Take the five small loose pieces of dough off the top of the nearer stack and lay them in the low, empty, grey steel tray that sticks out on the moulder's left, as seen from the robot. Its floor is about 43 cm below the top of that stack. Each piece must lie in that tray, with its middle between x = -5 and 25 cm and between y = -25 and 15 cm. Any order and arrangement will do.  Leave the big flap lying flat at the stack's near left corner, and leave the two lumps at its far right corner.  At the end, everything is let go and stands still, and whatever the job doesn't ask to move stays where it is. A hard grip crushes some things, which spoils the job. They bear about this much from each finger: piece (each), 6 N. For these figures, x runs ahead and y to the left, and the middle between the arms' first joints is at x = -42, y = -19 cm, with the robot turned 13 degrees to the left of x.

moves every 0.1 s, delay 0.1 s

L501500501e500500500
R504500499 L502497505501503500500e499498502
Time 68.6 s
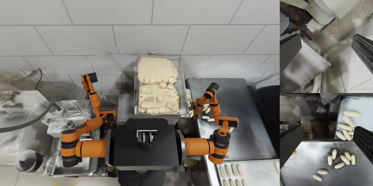C561 R598789367498600504497496600072e641767344 L400799399498600501424498566073e429769351

R504500500 L505494509502508499500e500497503
R502500500 L509492513503511499500e500495505
R503500499 L512490517504514499500e500494506
R503500499 L515489519504518499500e500493507
L518487521505521498500e500491508
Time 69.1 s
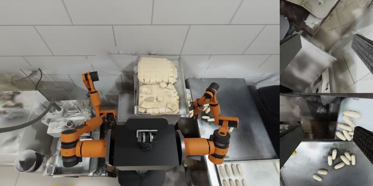C561 R598789367498600504497496600072e641767344 L404797404499600504436497577073e429768352

L521484523505523498500e500490509
L525482525506526499500e500489510
L528480526507529499500e501488510
L530479525507530499500e501487511
L534477524508532500500e502486511
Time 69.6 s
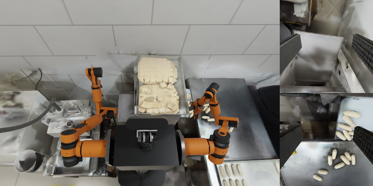C561 R598789367498600504497496600072e641767344 L418789418507599513486488598073e429762357

L536475523508534500500e502485512
L538474521508535500500e501483512
L540472519509536501500e501483512
L542472515510537501500e502483511
L543472512510538502500e502482511
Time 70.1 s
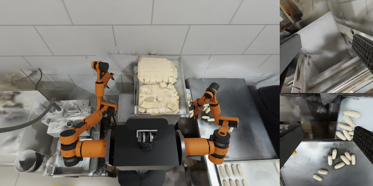C561 R598789367498600504497496600072e641767344 L439776429517597519552475581073e431754363

L544472509510539502500e502480512
L543472506510539502500e502479511
L543472502510538502500e502479511
L543472499510538502500e502479510
L541474496510538503500e503478510
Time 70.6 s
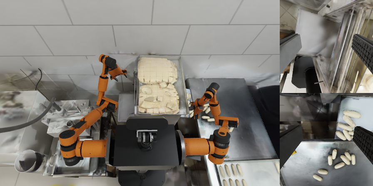C561 R598789367498600504497496600072e641767344 L464763433528594519593469517073e432744369

L539476493510537503500e503479509
L538477489509536502500e502479508
L535478487509535502500e502479507
L533480486509534502500e502480507
L531481484508532502500e502480506
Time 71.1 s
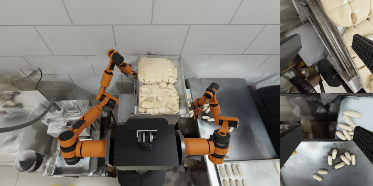C561 R598789367498600504497496600072e641767344 L485751428535593513581477445073e434733373

L528482483508531501500e503481505
L525484483507530501500e502482504
L522486483507528501500e502482504
L520488482506526501500e501484503
L518489483505523501500e501484503
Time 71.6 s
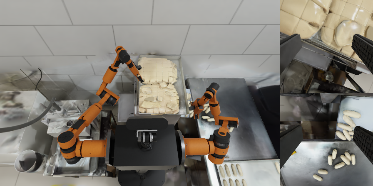C561 R598789367498600504497496600072e641767344 L499744420538593505540488409073e435724376

L515489484505522500500e501486503
L512491485504520500500e501488502
L511492487504517500500e501489502
L509493488503514500500e500490501
L507494490502512500500e500492501
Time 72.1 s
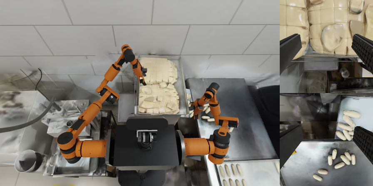C561 R598789367498600504497496600072e641767344 L508740410537593496498497400073e437716377

L505495493502509499500e500494501
L503496495502506500500e499496501
L501497497501504500500e500497501
L500498499e499499500
hold
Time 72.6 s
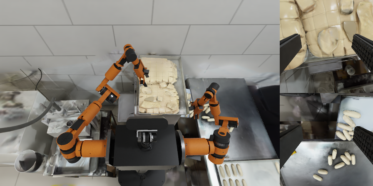C561 R598789367498600504497496600072e641767344 L510738407537593494484500401073e437714377

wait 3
L500506500
L501514499500501500500
L502527498500503500500
L503538497500504501500e485520501
L502537497500503501500e483517502
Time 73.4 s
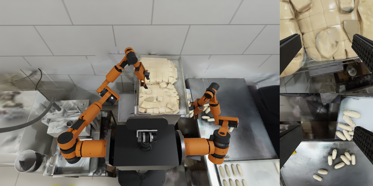C561 R598789367498600504497496600072e641767344 L512746406537593493481500402073e437719376

L500534499500502500500
L500524499
L500516500
L500508500e492500502
Le493496503
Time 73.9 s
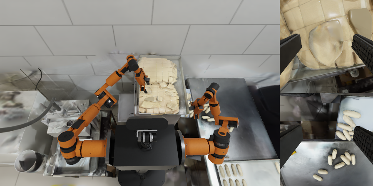C561 R598789367498600504497496600072e641767344 L513760405536593491478499403073e432727376

hold
hold
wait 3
L498505501500503500500
L497509501500505500500
L499512500
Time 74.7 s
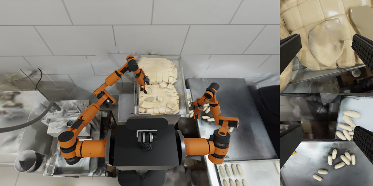C561 R598789367498600504497496600072e641767344 L512760406536593491476500403073e430726377

L500514500
L500512500500500500492e490502502
L500509500500500500493e489499503
L499506500500500500495
L499503500
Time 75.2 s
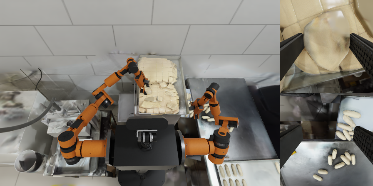C561 R598789367498600504497496600072e641767344 L512767406536593490473500404065e427728377

L500502500500500500494
L500501500500500500494
L500500500500500500495e496496502
Le496496502
hold
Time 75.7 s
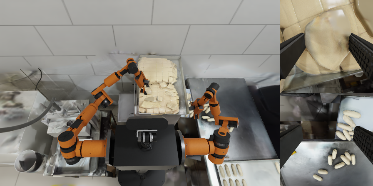C561 R598789367498600504497496600072e641767344 L512767406536593491473501404061e426727377

hold
hold
L500494500
L500488500
L500482500
L500478500
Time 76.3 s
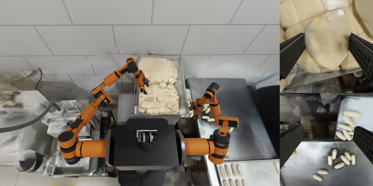C561 R598789367498600504497496600072e641767344 L511764406536593490473500404061e426726378

L500480500
L500484500
L500492500
L501497500
hold
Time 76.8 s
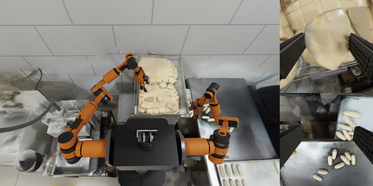C561 R598789367498600504497496600072e641767344 L511757406536593491473501404061e427720379

hold
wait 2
L499499502e500501500
L496498507503498500500e501504499
L491496513505496501500e503509498
L486493519506494501500e506511496
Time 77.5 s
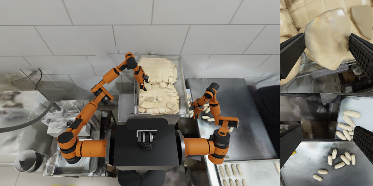C561 R598789367498600504497496600072e641767344 L510755409536593494476503403061e427721378

L482492523507492501500e507515495
L476492527508489501500e508517493
L469492528507485501500e509520492
L462494526505482501500e510520491
L456496523504480501500e510520490
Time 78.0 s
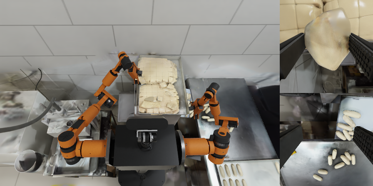C561 R598789367498600504497496600072e641767344 L496751422532594514497515401061e431730375

L453500518502479500500e511520489
L452505511499479500500e510519489
L453508504497479500500e510516490
L457510499497480500500e509514490
L464510495496484500500e507512492
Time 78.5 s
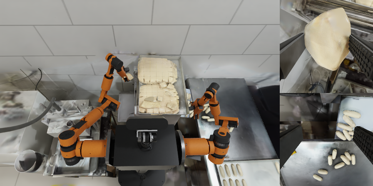C561 R598789367498600504497496600072e641767344 L473752428524594525531516407061e436739370

L474509494496488500500e505508494
L486506496498493500500e503505496
L495502498e501502498
hold
hold
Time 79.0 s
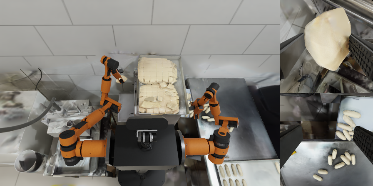C561 R598789367498600504497496600072e641767344 L461756426520595524549512414061e439743367

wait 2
L501503502e500502499
L504512507500498499500e500506497
L508524513499496497500e500513493
L510536517498495496500e500518490
L512548520498494496500e500523487
L512559521498493496500e500527483
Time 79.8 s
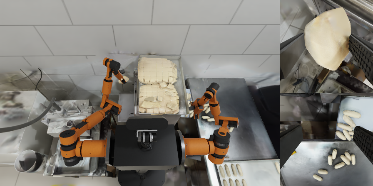C561 R598789367498600504497496600072e641767344 L464767432523594525555509417061e439749364

L512569520498492496500e500530480
L511577517498491497500e500531477
L509585513499491497500e500532474
L507590506499492498500e499532471
L506593499499493498500e499530470
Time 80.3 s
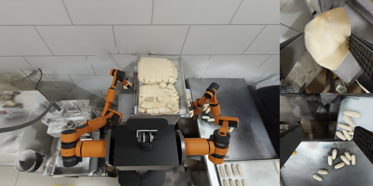C561 R598789367498600504497496600072e641767344 L470807442525593527567503426061e439765352

L504591492499494499500e500527470
L503587485499494499500e500524470
L503580480499495499500e500522471
L503573477499496500500e500519473
L503562476500497500500e500515476
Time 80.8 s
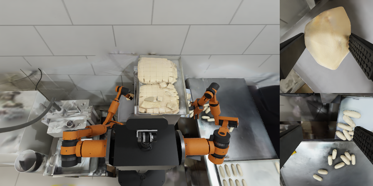C561 R598789367498600504497496600072e641767344 L472853437524593528575501434061e439778337

L502549478e500513479
L501536482500499499500e500508485
L501521489e500505492
L501507495e500501498
hold
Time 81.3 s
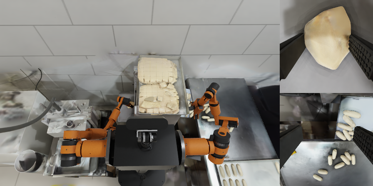C561 R598789367498600504497496600072e641767344 L473874427524593529578500437061e439784328

hold
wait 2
L500500501500500500512
L500500500500500500512
L500500500500500500510
Le491502503
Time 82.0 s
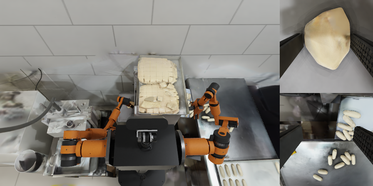C561 R598789367498600504497496600072e641767344 L473874427524593529577500437070e439784328

Le491502503
hold
hold
L500496502e498499503
L499485508e498497507
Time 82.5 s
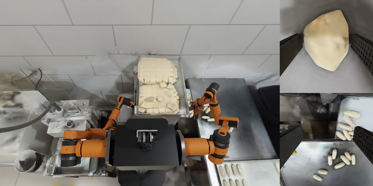C561 R598789367498600504497496600072e641767344 L474874427524593529577500436071e438783329

L499470514500501501500e499493513
L498456520500502501500e499489519
L498443523500503501500e500485524
L498431523500504501500e500482527
L498421521500504501500e500479529
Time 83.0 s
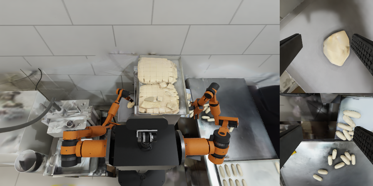C561 R598789367498600504497496600072e641767344 L472856435523593528576501435071e438780336

L497416516501505501500e500476530
L496410510501507501500e500474530
L494409502501507502500e500471530
L493409496502508502500e500469529
L492415489501509503500e500469527
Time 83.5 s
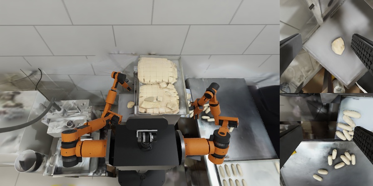C561 R598789367498600504497496600072e641767344 L469806441524594525567503426071e438765353

L490420484501508504500e500468525
L489428480502508504500e500470521
L488438479502508504500e500473517
L488448480502507504500e500475515
L489459482502505504500e500480511
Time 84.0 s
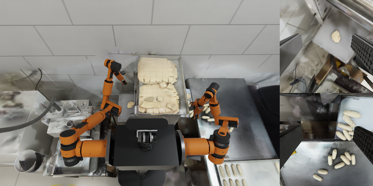C561 R598789367498600504497496600072e641767344 L463767431522595524555508417071e439749364

L491471486501504503500e499485508
L495484492501503502500e499492505
L498495498e499497502
hold
hold
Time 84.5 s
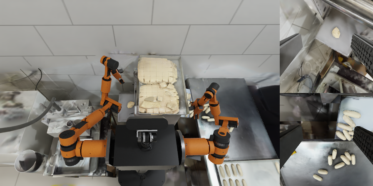C561 R598789367498600504497496600072e641767344 L461756426520595525550512414071e439743367

hold
hold
hold
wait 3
L512499493499503499494
L523499486498505498494
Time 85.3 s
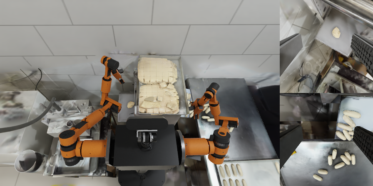C561 R598789367498600504497496600072e641767344 L462756426520595524549512413071e439743367

L538498478497509497500
L549498472496513497500e497498503
L555498469497514496500e497497503
L556497467497515495500
L556497467497515495500
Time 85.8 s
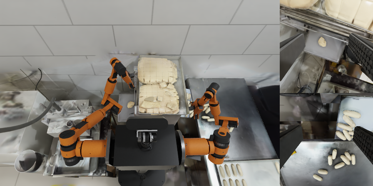C561 R598789367498600504497496600072e641767344 L483754414529595515533505406065e441742367

L557497468497514494500e498493505
L557497467498514494500e497492506
L556497467498514493500
L556498467498514493500
L557497467499513493500e499485507
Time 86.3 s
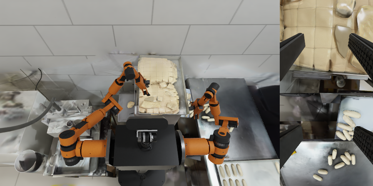C561 R598789367498600504497496600072e641767344 L517753395543590500505497400065e443738369

L557497467499513493500e498482509
L556496468499513492500
L555496469500513492500
L555497468500512492500e504473507
L544507475500509493500
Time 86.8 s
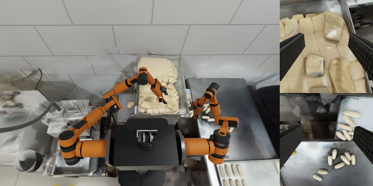C561 R598789367498600504497496600072e641767344 L546752380553584488482497402065e444731371

L533517482500507494500
L517519490500504497500
L505518497
L501511499
L500503500
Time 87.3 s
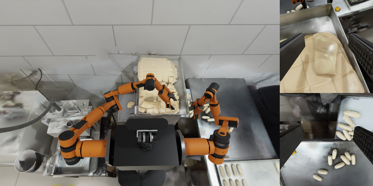C561 R598789367498600504497496600072e641767344 L561758371559579482470500405065e446728372

hold
hold
L498501500
L497503501500502500500
L496505502
L496505502500502500500
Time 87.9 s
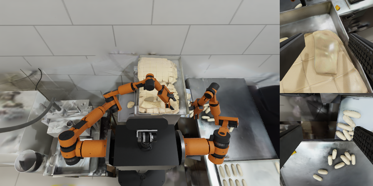C561 R598789367498600504497496600072e641767344 L560760371558579481469500405065e445730371

L497510501
L499514500
L500512500500500500484e501513495
L500509501500500500484e501511495
L500505500500500500489
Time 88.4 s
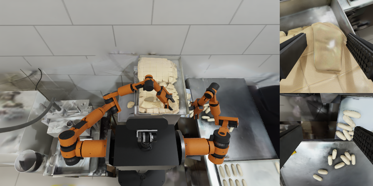C561 R598789367498600504497496600072e641767344 L559765372558579480468500405061e444733371

L500502500
L500502500500500500496
hold
hold
hold
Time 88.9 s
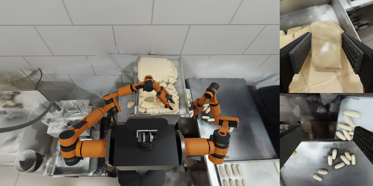C561 R598789367498600504497496600072e641767344 L559766373558579480468500405045e444734370

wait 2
L500494500
L500488500
L500483500
L500478500
L500480500
L500483500
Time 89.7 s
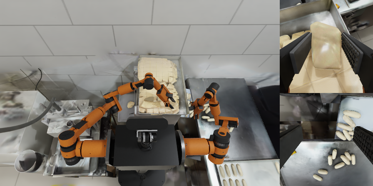C561 R598789367498600504497496600072e641767344 L559759372558579480467500406045e445731371

L500491500
L500498501
hold
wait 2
L498498504e499501500
L492495516503498500500e498503500
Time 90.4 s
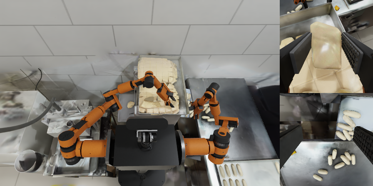C561 R598789367498600504497496600072e641767344 L559756373558579480467501405045e445728372

L483491532507495501500e497506499
L473488548509492502500e496508499
L461487560510489503500e495510499
L447486568510485504500e494512498
L433487572509481505500e493513498
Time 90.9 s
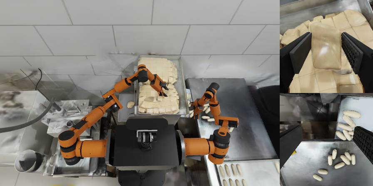C561 R598789367498600504497496600072e641767344 L544750396556583500481513403045e444731371

L420492569507477507500e493514497
L407497561503475508500e494514496
L400504548499474508500e495514495
L401509532496473507500e495514495
L405514517494474506500e495513495
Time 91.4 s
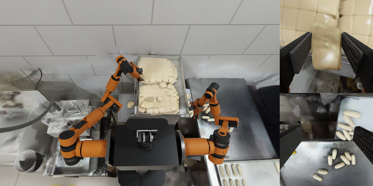C561 R598789367498600504497496600072e641767344 L496748427537589527523519405045e441738369

L417516503492477505500e496512495
L433516494492481504500e497509496
L451512491493486503500e498506497
L473507493495492501500e499503498
L491503497498497500500e500501499
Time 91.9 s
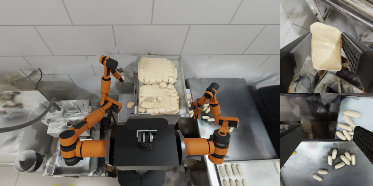C561 R598789367498600504497496600072e641767344 L460755426521594525553511416045e439743367

hold
hold
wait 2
L501503501e500503499
L504512504501499498500e500510495
L508525507501498497500e500519490
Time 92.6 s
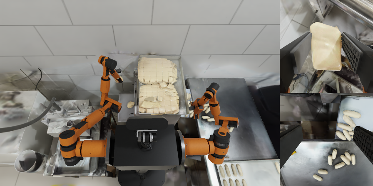C561 R598789367498600504497496600072e641767344 L458756426520595524555509417045e439743367

L512537510500497496500e500526485
L514548512500496494500e500533479
L515558511501495493500e500539473
L515566508502494493500e500543466
L514572504501494493500e500544460
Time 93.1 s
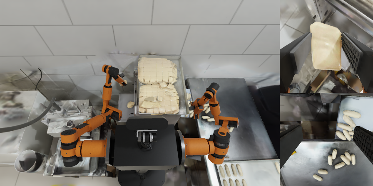C561 R598789367498600504497496600072e641767344 L465780432529591529562506421045e440760355

L513577500501493493500e500543455
L511579495502492494500e500542448
L509580487502492494500e500539443
L507578480502492494500e500535440
L504576474502492495500e500530437
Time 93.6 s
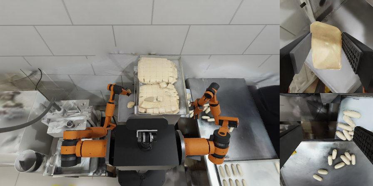C561 R598789367498600504497496600072e641767344 L471821431535586538572501431045e440782329

L502571469503492496500e500524436
L501566464503492497500e500519436
L500559461502493498500e500513440
L498550460502494498500e500508445
L498542461502495498500e500504449
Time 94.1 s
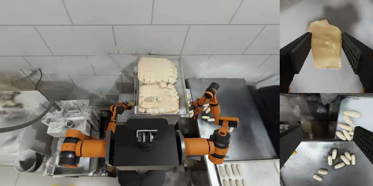C561 R598789367498600504497496600072e641767344 L472856414534581548582500442045e441793298

L498534465502496499500e500501457
L498525470502497499500e500500466
L498517477501498499500e500499475
L499510487e500499487
L500504495e500500495
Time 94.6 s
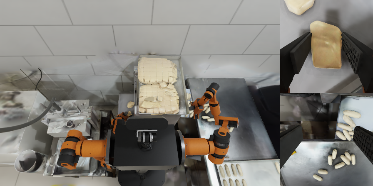C561 R598789367498600504497496600072e641767344 L472871398533579552585499447045e441794278

hold
hold
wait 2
L500500500500499500518
L500500500500499500518
L500500500500500500513e488504501
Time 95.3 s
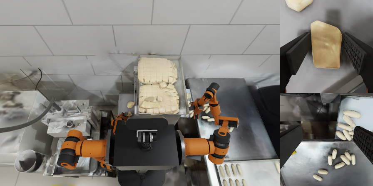C561 R598789367498600504497496600072e641767344 L471871397532579552585500448049e441794277

Le487504501
hold
hold
hold
hold
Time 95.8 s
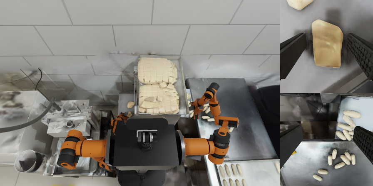C561 R598789367498600504497496600072e641767344 L471872397532579552585500448061e439794277

L500498502e499501503
L500493509499501501500e500501511
L501487518e500501521
L501478527499503501500e500501531
L501470533498504501500e500499541
